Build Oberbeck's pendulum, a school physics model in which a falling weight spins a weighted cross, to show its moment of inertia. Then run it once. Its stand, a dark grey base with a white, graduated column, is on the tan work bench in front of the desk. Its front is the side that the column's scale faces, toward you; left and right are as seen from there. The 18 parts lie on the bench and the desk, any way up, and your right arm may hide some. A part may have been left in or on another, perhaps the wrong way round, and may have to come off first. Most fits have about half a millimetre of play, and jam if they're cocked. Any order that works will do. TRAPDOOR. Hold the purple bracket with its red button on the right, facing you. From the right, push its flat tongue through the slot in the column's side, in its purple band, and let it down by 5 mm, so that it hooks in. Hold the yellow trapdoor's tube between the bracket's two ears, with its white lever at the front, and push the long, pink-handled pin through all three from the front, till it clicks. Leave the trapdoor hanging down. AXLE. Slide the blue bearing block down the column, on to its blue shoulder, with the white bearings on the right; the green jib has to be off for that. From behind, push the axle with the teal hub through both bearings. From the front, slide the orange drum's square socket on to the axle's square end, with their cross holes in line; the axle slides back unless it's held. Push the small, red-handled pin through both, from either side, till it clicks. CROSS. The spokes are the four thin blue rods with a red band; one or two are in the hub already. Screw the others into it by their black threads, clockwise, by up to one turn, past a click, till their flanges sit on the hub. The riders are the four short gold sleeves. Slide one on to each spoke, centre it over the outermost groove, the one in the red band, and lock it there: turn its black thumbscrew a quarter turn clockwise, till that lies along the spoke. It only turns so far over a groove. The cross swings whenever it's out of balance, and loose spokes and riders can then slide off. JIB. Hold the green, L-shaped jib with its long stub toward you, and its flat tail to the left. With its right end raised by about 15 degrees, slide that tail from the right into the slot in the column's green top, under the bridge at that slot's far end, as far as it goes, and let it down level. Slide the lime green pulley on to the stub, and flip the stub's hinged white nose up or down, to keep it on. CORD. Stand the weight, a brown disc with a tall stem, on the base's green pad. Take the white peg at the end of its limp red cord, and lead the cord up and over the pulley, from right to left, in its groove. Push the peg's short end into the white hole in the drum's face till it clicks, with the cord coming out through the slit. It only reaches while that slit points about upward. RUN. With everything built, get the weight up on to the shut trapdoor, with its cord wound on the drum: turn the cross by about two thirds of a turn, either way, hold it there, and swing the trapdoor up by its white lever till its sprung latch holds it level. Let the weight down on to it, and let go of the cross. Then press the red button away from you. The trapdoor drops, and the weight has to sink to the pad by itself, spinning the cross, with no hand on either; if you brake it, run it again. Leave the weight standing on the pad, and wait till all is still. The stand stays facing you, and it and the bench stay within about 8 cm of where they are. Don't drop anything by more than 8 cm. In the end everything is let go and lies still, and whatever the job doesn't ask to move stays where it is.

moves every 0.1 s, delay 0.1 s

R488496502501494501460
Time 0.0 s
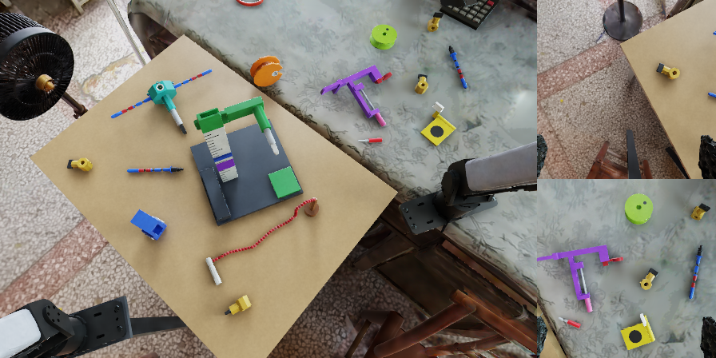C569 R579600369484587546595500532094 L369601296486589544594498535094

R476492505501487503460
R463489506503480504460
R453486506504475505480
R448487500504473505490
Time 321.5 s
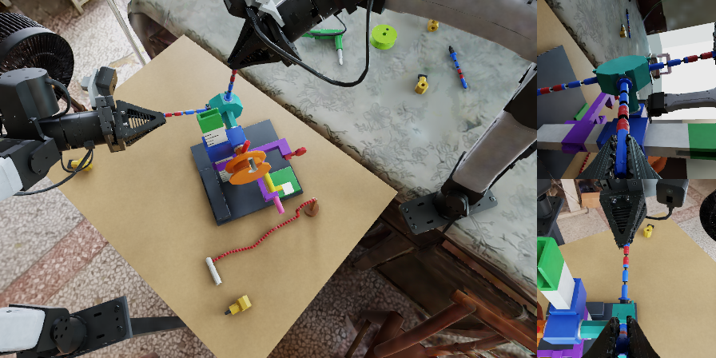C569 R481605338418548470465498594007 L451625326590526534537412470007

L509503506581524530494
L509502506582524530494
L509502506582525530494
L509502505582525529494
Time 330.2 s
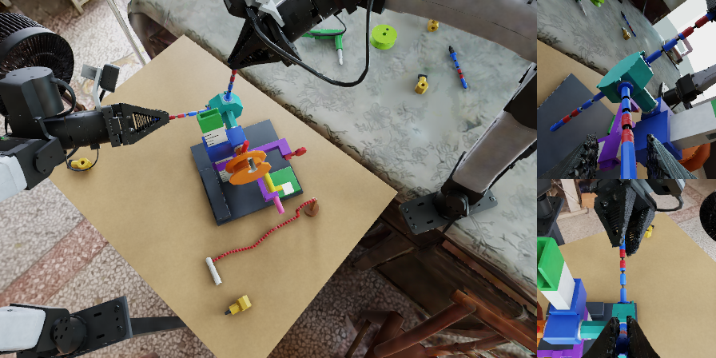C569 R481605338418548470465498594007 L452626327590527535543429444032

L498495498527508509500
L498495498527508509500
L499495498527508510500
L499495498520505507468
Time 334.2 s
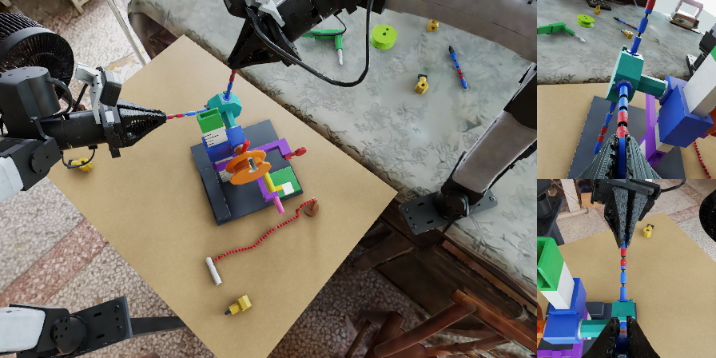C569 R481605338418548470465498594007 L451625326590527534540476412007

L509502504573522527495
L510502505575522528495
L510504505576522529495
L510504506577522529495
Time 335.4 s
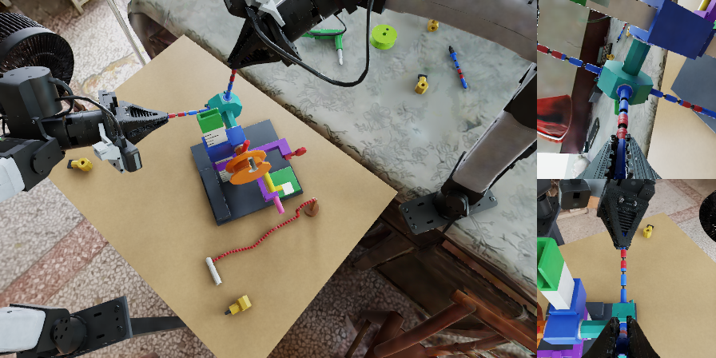C569 R481605338418548470465498594007 L452625325590528532487589457007

L501516498496499503514
L499531497491497505514
L499535497490497505511
L499536493488498505500
L500534490488499504500
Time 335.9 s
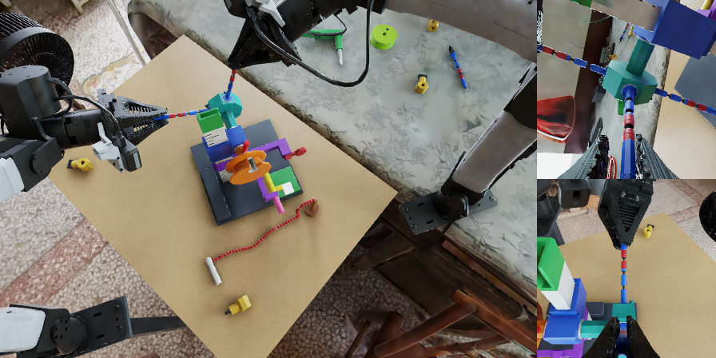C569 R481605338418548470465498594007 L452624326590528533488590458019

L497531489488499504500
L495529488489500504500
L491523488490500504500
L489520488490500503500
L488521487488500503500
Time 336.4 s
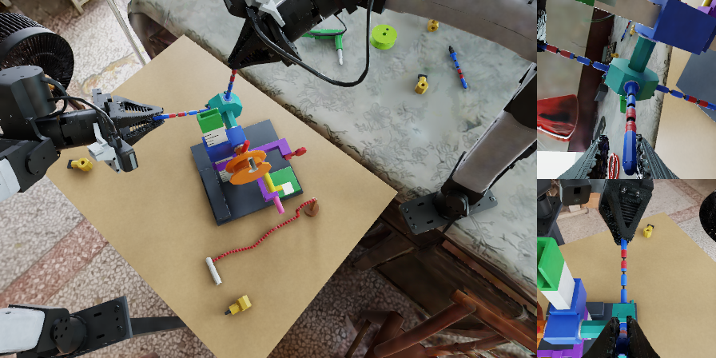C569 R481605338418548470465498594007 L450623325590527534488591460019

L489522486488501503500
L489523485487501503500
L488523484487501503500
L488524485485500504509
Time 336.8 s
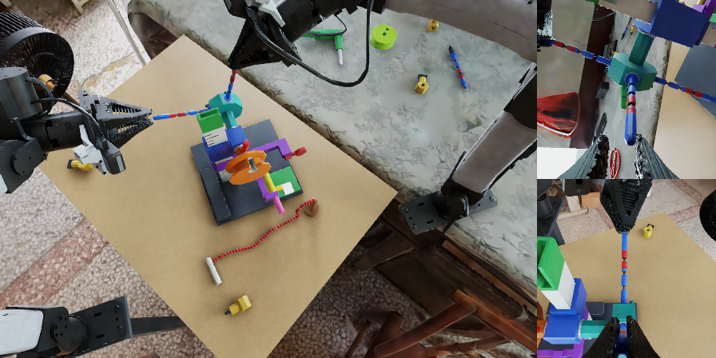C569 R481605338418548470465498594007 L445622324590527534488591460019

L489526485484499506509
L495527482480499506505
L500527478477499506500
L507533472471498506500
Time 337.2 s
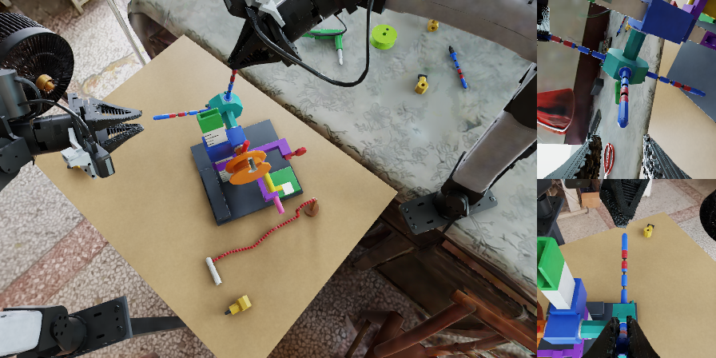C569 R481605338418548470465498594007 L442622321589531533486588455028

L512540468467497508500
L520543465463494510500
L527545463461493511500
L531545463462491512500
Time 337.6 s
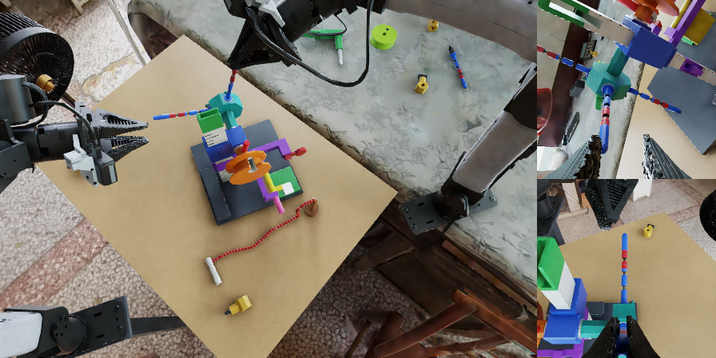C569 R481605338418548470465498594007 L448623314588538528484580442028

L530547464463488513500
L528550463463486514500
L525551463463484515500
L515549471468485514500
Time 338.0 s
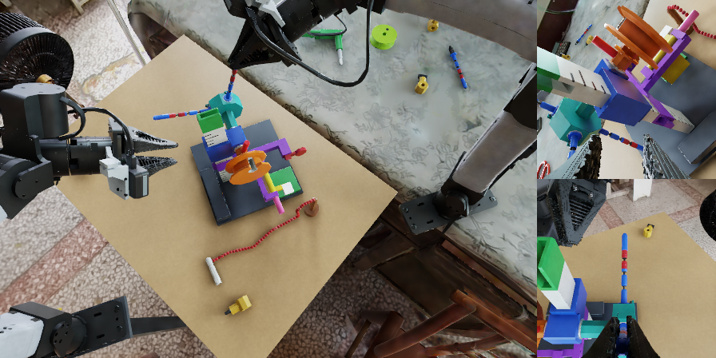C569 R481605338418548470465498594007 L462625305585547522483565426028

L512549469470484515500
L511550466471483515500
L510548466474485515500
L508547464474483515500
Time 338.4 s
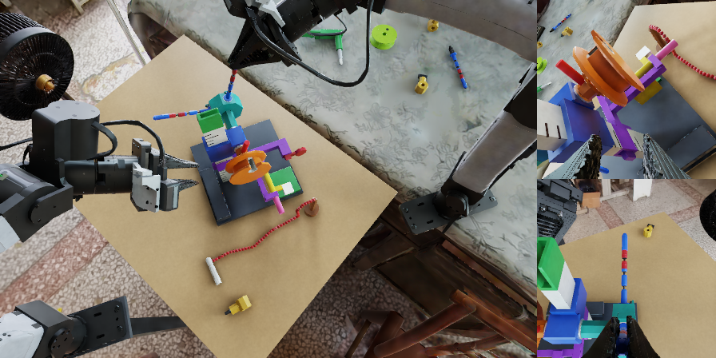C569 R481605338418548470465498594007 L470629296582554520487550414028

L505548464475481516500
L503548463476482516500
L498549462478481517500
L493550462478479518500
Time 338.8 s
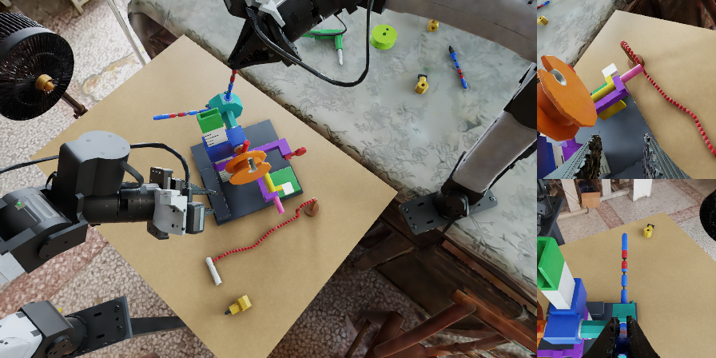C569 R481605338418548470465498594007 L476632286579559519495536407028

L491551461479480519500
L486551461481479519500
L482552461483477519500
L479551465485479519500
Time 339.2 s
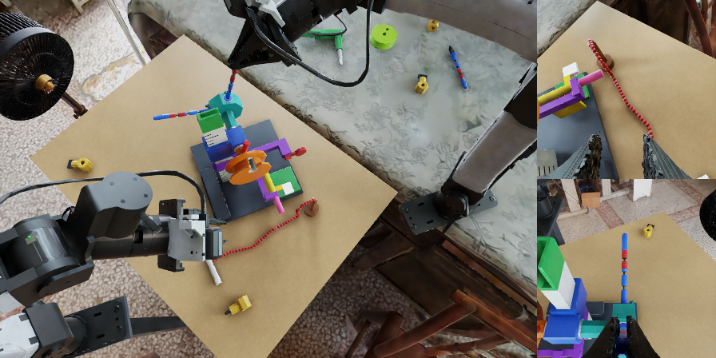C569 R481605338418548470465498594007 L480636272574565517504521402028

L475550467487477519500
L472549468489476518500
L471548472492478518500
R512506504 L465547474494477517500
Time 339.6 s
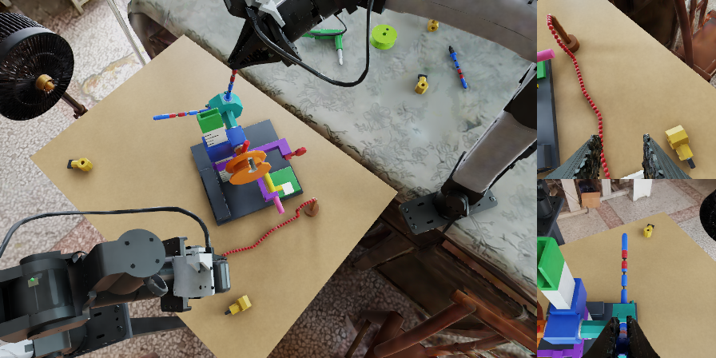C569 R481605338418548470465498594007 L479641258570570516515508401028

R524511509 L462546477496475516500
R526512508 L463543482498479515500
R531518509 L464539486500477511500
R533524509 L465536488501475507500
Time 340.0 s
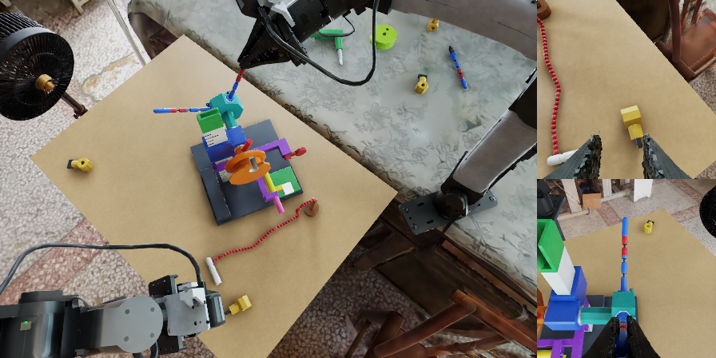C569 R486608340417547469465499594007 L476645247567572520528500404028

R528521507 L468533493503479507500
R525526507 L469535495504481506500
R524529507 L470538496505482504500
R521526505 L472537497507486505500
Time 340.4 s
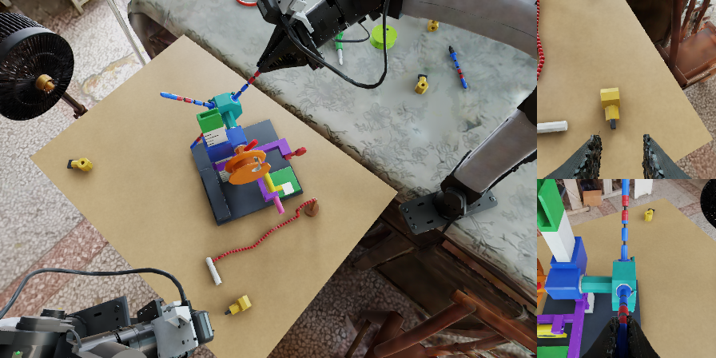C569 R493614343417547469465500594007 L472649239567571522538493408028

R518529505 L481538506507487503500
R514527503 L490535515508488501500
R513529503 L492537516508490502500
R510522502 L492531515509492504500
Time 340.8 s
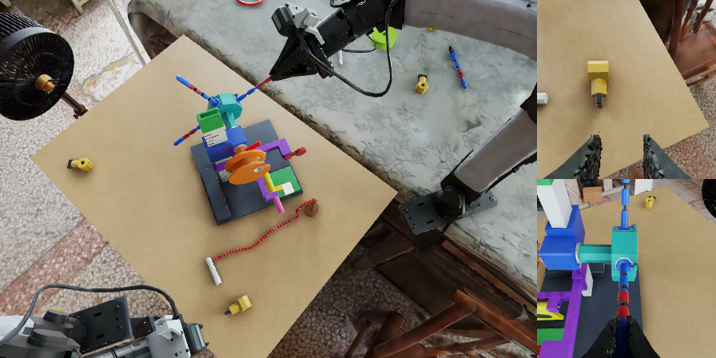C569 R499623345417547469465500594007 L470657236567570524544489411028

R507519501 L493524516510494504500
R505518501 L494521517510495505500
R506521500 L491524518511495507500
R505521500 L489526518511495509500
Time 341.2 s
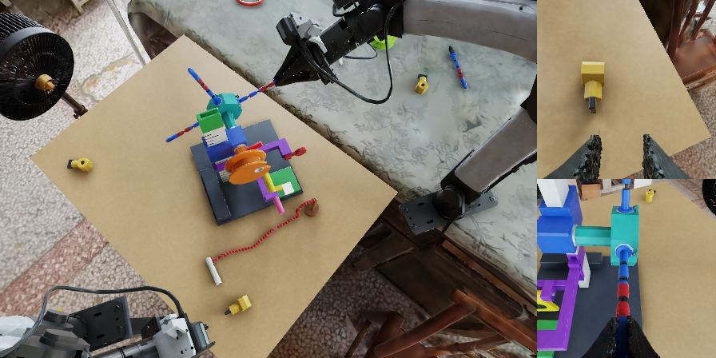C569 R499627345417547470465497593007 L472659236570567525545486412028

R505520500 L487526518511496510500
R504519500 L486526518512497510500
R504520500 L486526518512497511500
R504522500 L485527517511498511500
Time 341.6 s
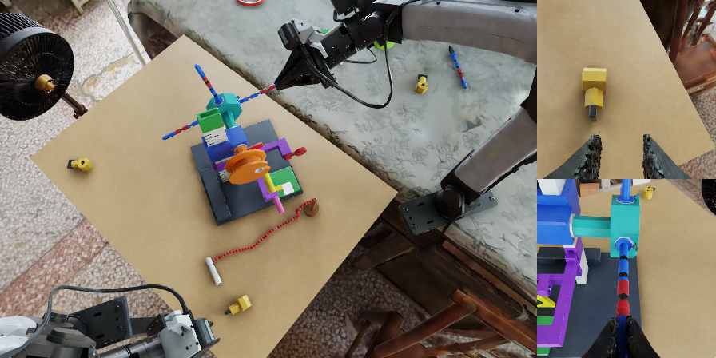C569 R500629346417547471465496593007 L474660237570566526546486412028

R504521500498500498500 L485526516511498511500
R504519500498500497500 L484525514511498511500
R504517499498500497500 L482525512510499512500
R504516499498500497500 L481525512510499512500
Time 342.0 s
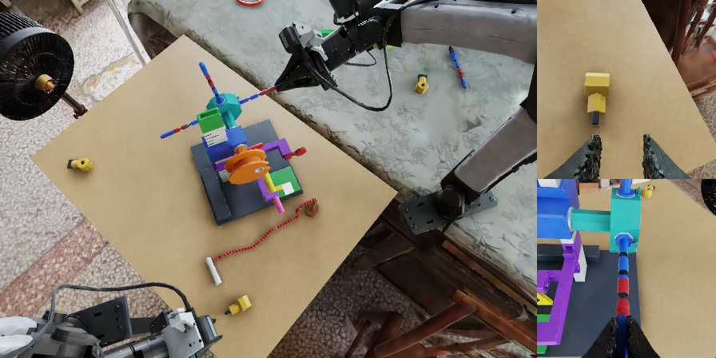C569 R500630346416546471465495593007 L475660238570566527546487412028

R504515499497500497500 L481525512510498512500
R504515499497500497500 L481525512510498512500
R503514499497500497500 L483521512509498510500
R503510499498500497500 L488512510508498507500
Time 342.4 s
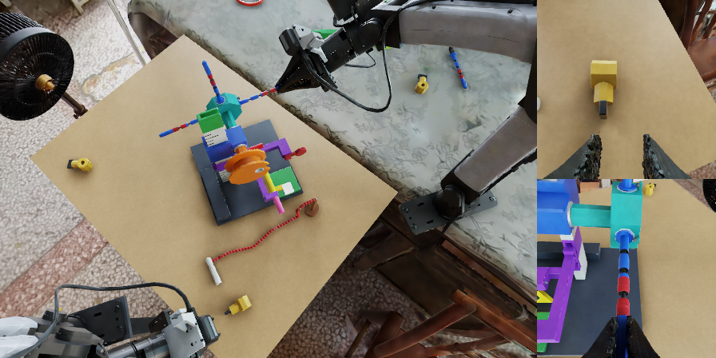C569 R500633346417547470464497593007 L472665239566569529547493412028

R502505499 L492505508506498504500
R502502499 L494503505504499503500
R502502499 L496502503502499502500
R502502499 L497502501
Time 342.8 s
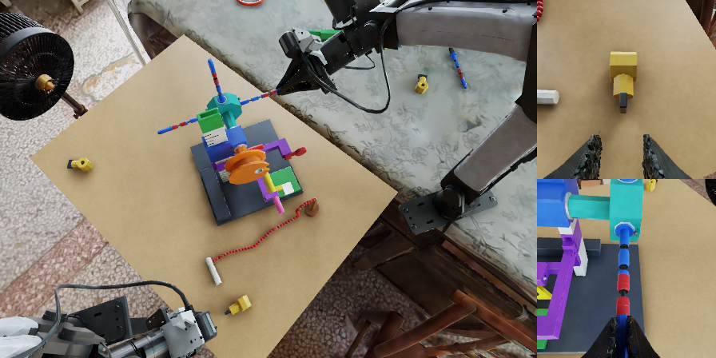C569 R500634346417547470464497593007 L470666241563570534549498413028

R502502498 L498501500
R502502498
R501501499
hold
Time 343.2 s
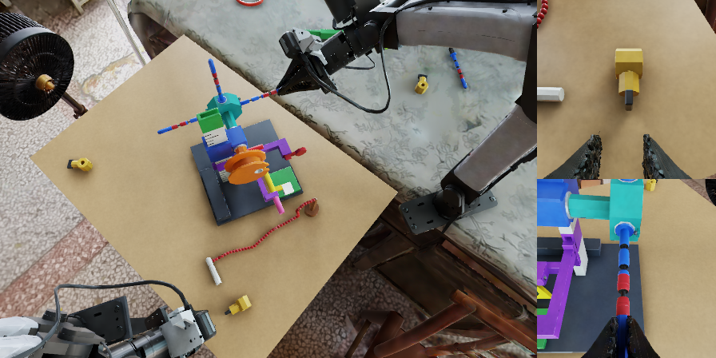C569 R500634346417547470464497593007 L470666242562570535549500413028

hold
hold
L512499498498501496500
L521499498497502494500
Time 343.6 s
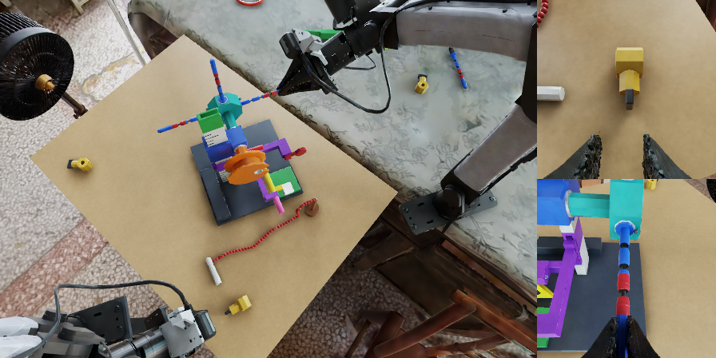C569 R501634346418548470464497593007 L469666242562570535549500413028

L524498497497502493500
L523501499497502494500
L520502501497501494500
L518504503497501496500
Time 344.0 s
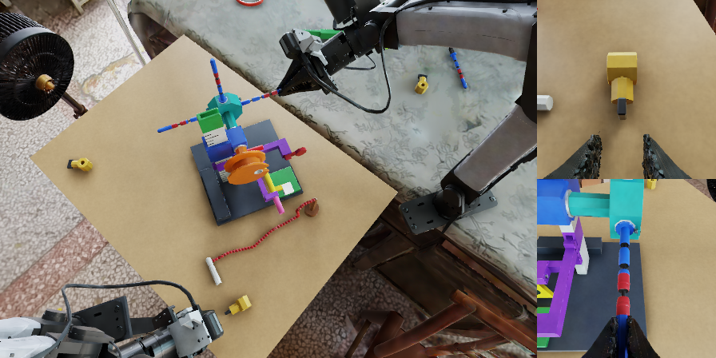C569 R501634346418548470464498593007 L473669243562570535549500413028

L515501501497501496500
L513500500497501496500
L513500499497501496500
L512503500497501497500
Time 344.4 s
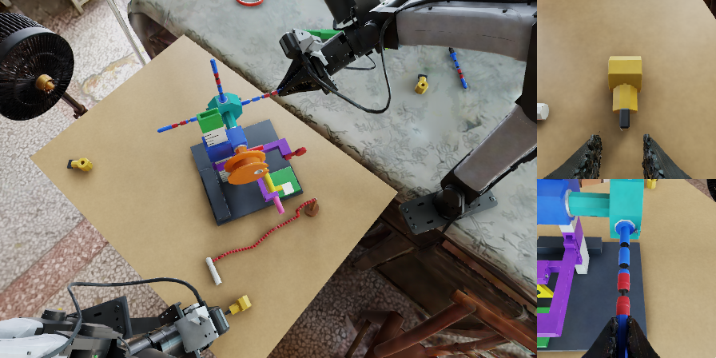C569 R501634346418548470464498593007 L474671244562570536549501413028

L511502500497501497500
L511502500497501497500
L511502501497501497500
L510502500497501497500
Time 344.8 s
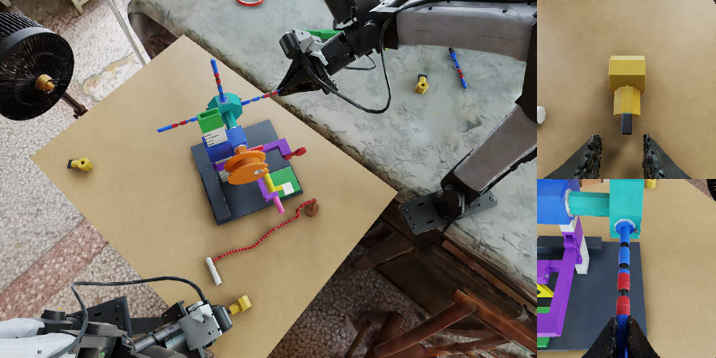C569 R501634346418548470464498593007 L475673245561571536550501413028

L510499499497502497500
L510498498497502496500
L509498498498502497500
L508498498498501497500
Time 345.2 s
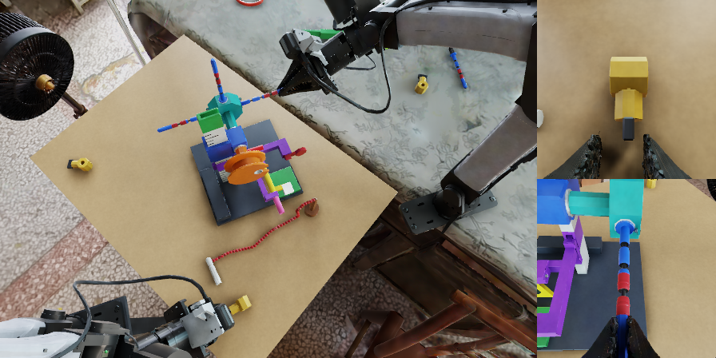C569 R501634346418548470464498593007 L475673245561571536550501413028

L508498498497501497500
L507498498498501497500
L506498498498501497500
L505498498
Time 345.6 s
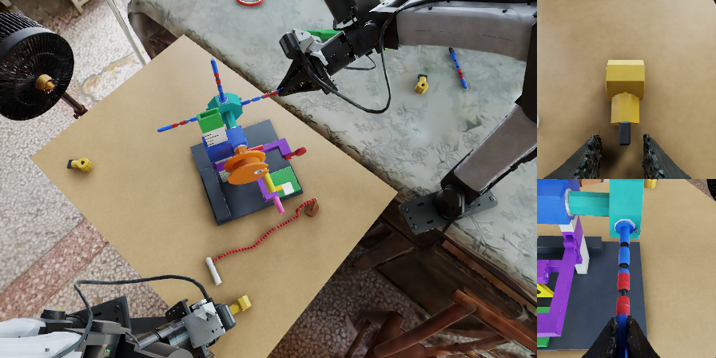C569 R501634346418548470464498593007 L476673245562571535549500413028

L503498499
hold
hold
L500500500500500500491
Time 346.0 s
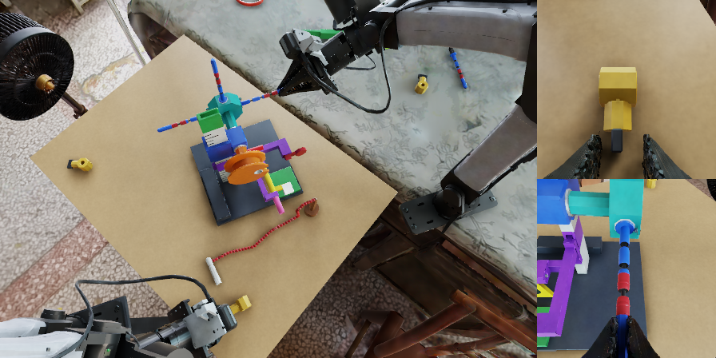C569 R501634346418548470464498593007 L477673244563570533549498413028

L500500501500500501491
L499501501500500501484
L500500500500500500486
L500500500500500500490
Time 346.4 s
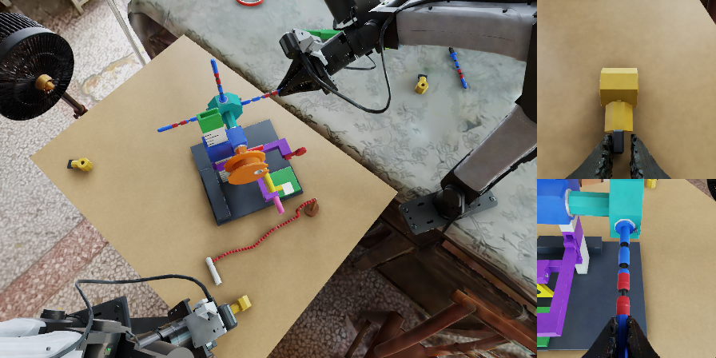C569 R501634346418548470464498593007 L477673244563570533549498413006

L500500500500500500495
L500500500
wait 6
L501494499
L503488499
L502485500
L501482500
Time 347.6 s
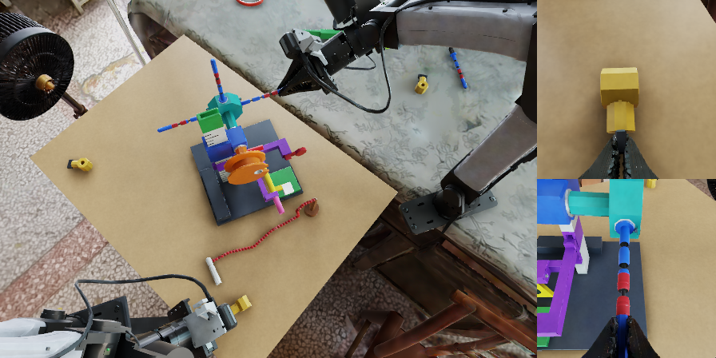C569 R501634346418548470464498593007 L477673245562571533549498413005

L502478500500500500496
L502476500500500501496
L504466500499499499496
L504459500497499499496
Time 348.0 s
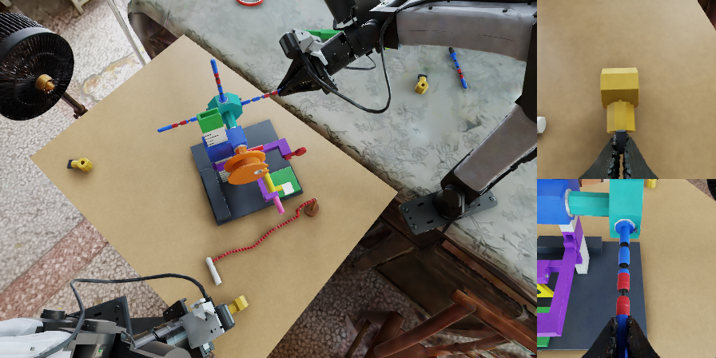C569 R501634346418548470464498593007 L476668244561572533548499412005

L512452504491495494496
L520450508486491491496
L521458509485490490497
L519464507486492490496
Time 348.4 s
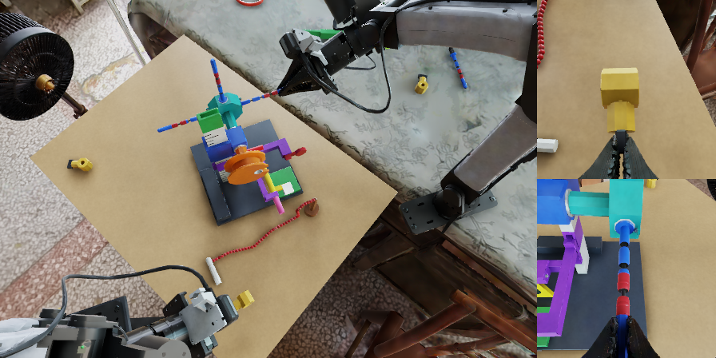C569 R501634346418548470464498593007 L481657246564570531552490415005

L517469505487493489497
L518468506488493488497
L522461510486491485497
L526454516484490483497
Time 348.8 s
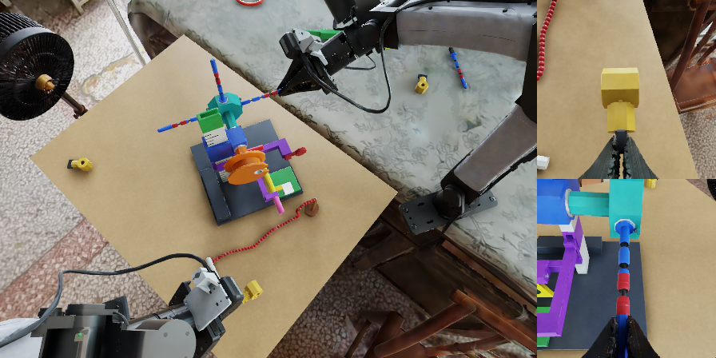C569 R501634346418548470464498593007 L485650250568568528557475422005

L528450521482489481497
L528451522482489480497
L527453522481490480497
L527451523481491479497
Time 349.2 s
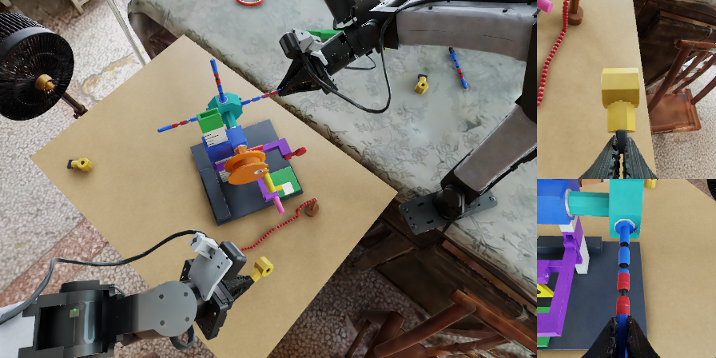C569 R501634346418548470464498593007 L490641258572563528562458434005

L528445526482491476497
L528440528483491474497
L526438531484492473497
L524437533484493473497
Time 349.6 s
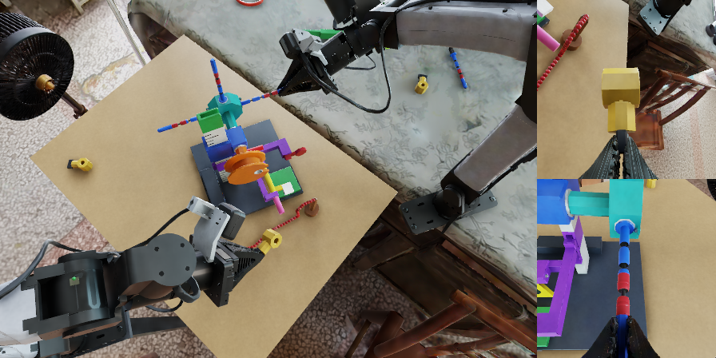C569 R501634346418548470464498593007 L495632268578557528562439451005

L521434536485494472497
L518432537486495472497
L514429539487496471497
L511428540488497470497
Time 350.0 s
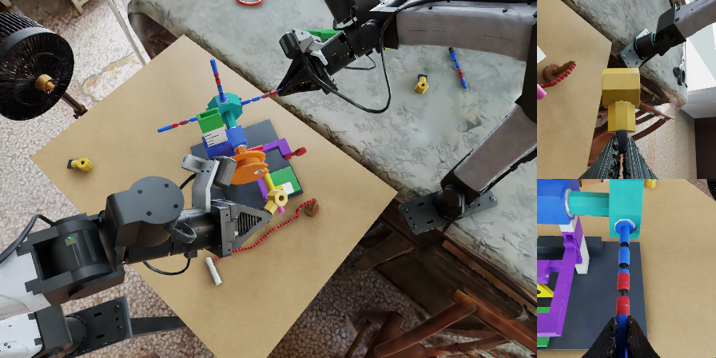C569 R501634346418548470464498593007 L497621281584546529554421469005

L505426542490498470497
L501426543491498470497
L496426542493500472497
L493427539495501473497
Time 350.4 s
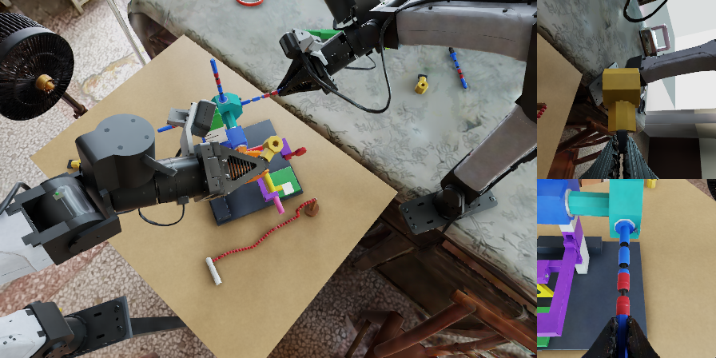C569 R501634346418548470464498593007 L495606300590529533535407487005

L487430537496502474497
L482432535498503474497
L479443532499504477497
L478453528500504481497
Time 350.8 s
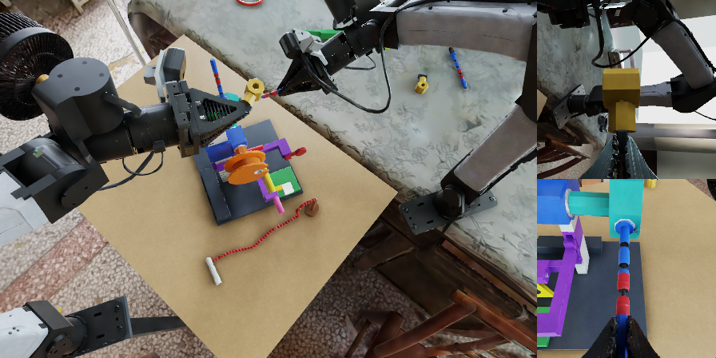C569 R501634346418548470464498593007 L488595316592514536517402496005

L479460524501504484497
L481469518503504486497
L483473514505504488497
L487478509506503490497
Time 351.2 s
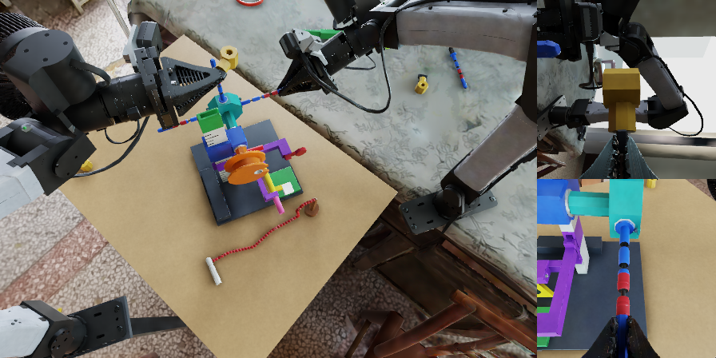C569 R501634346418548470464498593007 L479592325592507538507400500005

L489483506506503492497
L493487503505503494497
L497494500504503495497
L499498498503503496497
